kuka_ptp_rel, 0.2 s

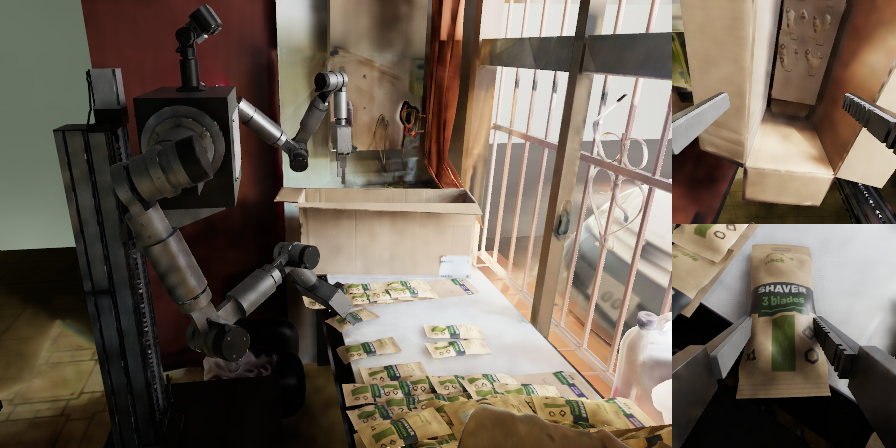R joints 110 -92 -133 -89 4 68 14, 348 -14 29, 52 33 -79, 53 -85 0, 48. L joints -138 -71 112 -114 -55 142 -50, 397 405 312, 1 -1 -100, -1 -100 1, 92. Camera 167 -1147 717, 13 93 -34, 99 -14 0

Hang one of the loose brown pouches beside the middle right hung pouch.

R: PTP_REL {A1 -0.21, A2 -1.71, A3 -0.57, A4 1.80, A5 -2.26, A6 -1.45, A7 1.80}
R: GRIP(40.6)
